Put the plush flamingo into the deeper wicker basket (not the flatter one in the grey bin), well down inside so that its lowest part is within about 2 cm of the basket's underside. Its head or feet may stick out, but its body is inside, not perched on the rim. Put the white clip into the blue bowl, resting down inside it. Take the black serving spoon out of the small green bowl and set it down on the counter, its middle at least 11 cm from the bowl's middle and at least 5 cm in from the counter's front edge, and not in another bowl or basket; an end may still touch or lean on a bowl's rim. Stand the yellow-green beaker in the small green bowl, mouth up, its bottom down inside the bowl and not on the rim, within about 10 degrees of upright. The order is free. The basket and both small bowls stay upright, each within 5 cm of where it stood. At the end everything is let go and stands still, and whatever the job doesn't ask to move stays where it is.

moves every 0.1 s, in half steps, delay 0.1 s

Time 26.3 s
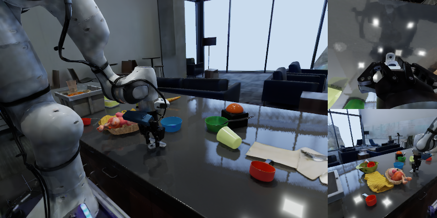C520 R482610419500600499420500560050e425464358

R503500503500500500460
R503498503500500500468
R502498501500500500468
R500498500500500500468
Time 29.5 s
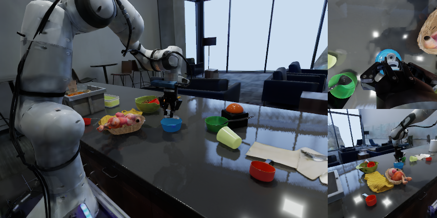C520 R502593459483596479421500561032e446476388

hold
hold
hold
hold
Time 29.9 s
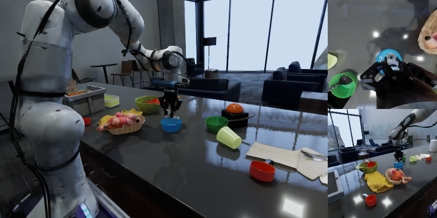C520 R502593458484596478421500561032e446476388

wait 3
R503516503
R505534504501500498490
R505548504
R506556505
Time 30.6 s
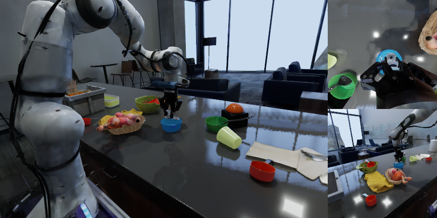C520 R502594458483596478421500561032e446476389

R508554506
R506548505
R505538507505500497490
R503532505505500497490
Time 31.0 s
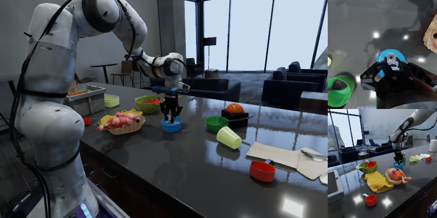C520 R503601458483596477421500561032e448479391

R502522504505500497490
R500516500505500497490
R498510499505500497490
R498508499505500497490
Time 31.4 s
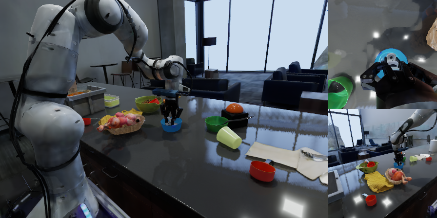C520 R503604458483596477421500561032e449480392

R498506499505500497490
R500506500505500497490
R500504500505500497490
R502504501505500497490
R502504501505500497490
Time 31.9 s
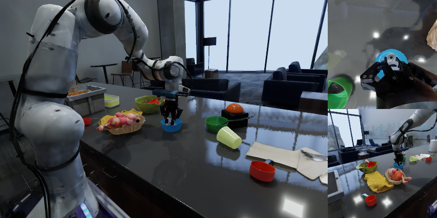C520 R503604458483596477421500561032e449480392

hold
hold
R497496497
R497496497
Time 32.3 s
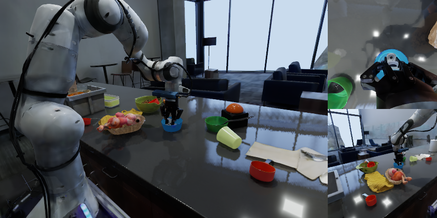C520 R503605458484596479421500561032e449479392

R497496497
R497496500
hold
hold
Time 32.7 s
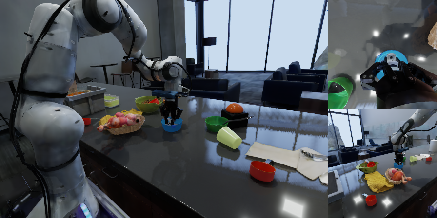C520 R503605458484597479421500561032e448479391

hold
hold
R499500502500500500515
R499500502500500500515
R500500500500500500515
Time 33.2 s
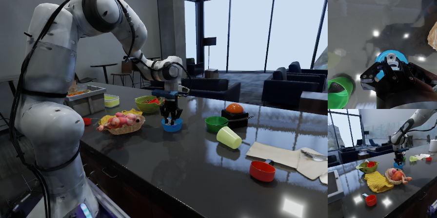C520 R502605458484597479421500561034e448479391

R500500500500500500509
R500478500
R500456500
R500418500
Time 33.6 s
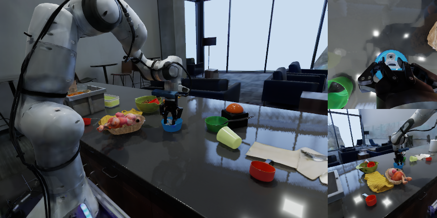C520 R502604458485597479421500561047e448479391

R498386499
R526374491500510500492
R555378484501520496492
R604406472504536493493
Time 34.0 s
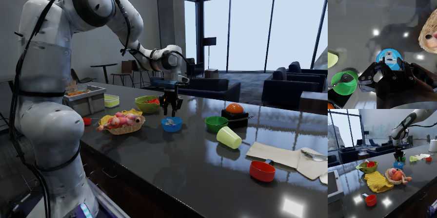C520 R504590459486597482422500562041e445475386

R639436465505548491500
R660458465505556491500
R666470470506560492500
R670480481508562491500
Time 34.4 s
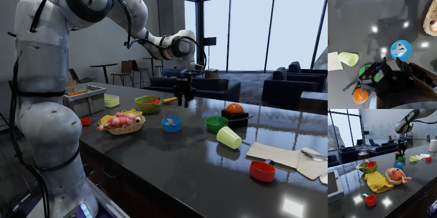C520 R525577452490599489438502578038e447474382

R672488488509562489500
R677496492509562489500
R681502495510562488500
R687510495512562486500
